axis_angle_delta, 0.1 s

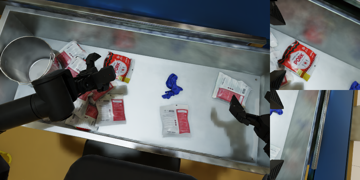R 377 -337 357, 78 23 -58, 29 -96 1, 108. L 426 194 195, 63 -5 -78, -71 -44 -55, 99. Camera 159 3 991, 24 5 -97, 19 -98 0

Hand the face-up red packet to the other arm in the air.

left position: 0.6 -0.4 -2.9; rotation: 0.61 0.22 -0.76 7.1; gripper: 9.3
